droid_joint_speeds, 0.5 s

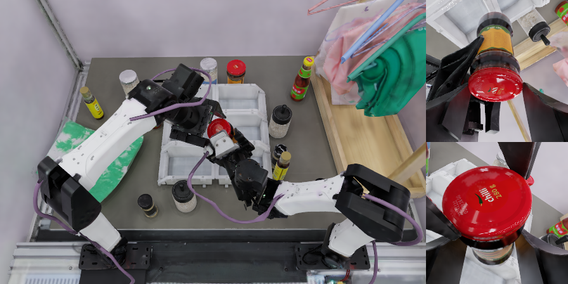R joints 63 89 34 54 44 -26, 292 -13 195, 94 34 -3, 32 -84 43, 57. L joints -39 93 94 -63 7 -107, 281 16 248, 27 -38 -88, 86 -31 40, 65. Camera -166 7 969, 49 2 -87, 0 -100 -2

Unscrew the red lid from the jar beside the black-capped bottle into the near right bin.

[0.00, 0.00, 0.00, 0.00, 0.00, 0.00, 0.81, 0.01, -0.01, 0.14, -0.13, 0.00, 0.03, 0.72]
